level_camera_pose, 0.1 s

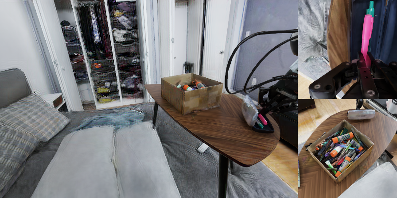R 406 283 480, -31 90 30, -84 -41 35, 10. Camera 315, -2 40 92, 100 4 0
R602571370469590530416459535010

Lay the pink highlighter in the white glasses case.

R601572371469590530416459535000
